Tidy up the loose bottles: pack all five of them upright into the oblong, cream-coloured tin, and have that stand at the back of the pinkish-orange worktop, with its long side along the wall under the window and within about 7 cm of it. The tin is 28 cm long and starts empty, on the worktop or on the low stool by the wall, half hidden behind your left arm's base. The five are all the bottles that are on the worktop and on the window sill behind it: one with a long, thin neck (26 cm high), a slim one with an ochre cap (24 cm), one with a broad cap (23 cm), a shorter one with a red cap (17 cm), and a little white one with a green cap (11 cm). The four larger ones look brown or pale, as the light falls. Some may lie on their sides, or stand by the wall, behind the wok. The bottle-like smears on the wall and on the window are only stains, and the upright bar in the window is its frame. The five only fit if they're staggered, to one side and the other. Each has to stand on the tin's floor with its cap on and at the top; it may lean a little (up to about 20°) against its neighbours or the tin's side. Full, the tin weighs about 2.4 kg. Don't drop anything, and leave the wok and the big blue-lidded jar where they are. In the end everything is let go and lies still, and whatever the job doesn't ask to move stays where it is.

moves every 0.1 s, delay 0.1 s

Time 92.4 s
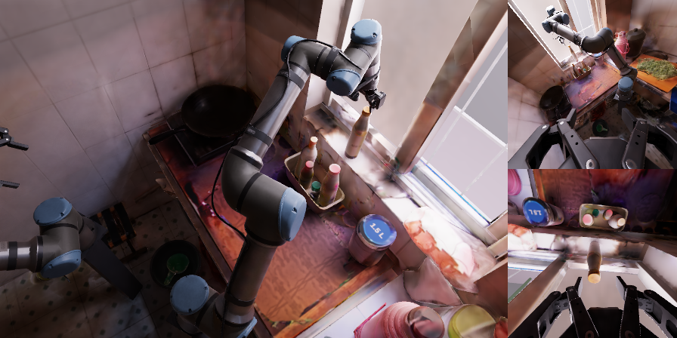C555 R594709458525596514442503581068 L371665367571568517499525403088

hold
hold
hold
hold
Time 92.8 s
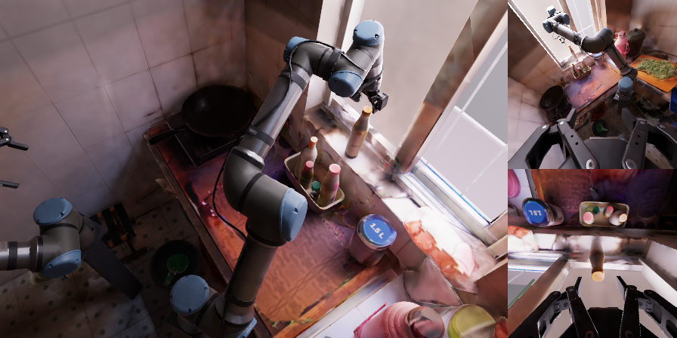C555 R594709458524596514442503581068 L371665367571568517499525403088

R503506501500500501500
R504511502500500503500
R506515502500500504500
R504512502500500504500
R504513501
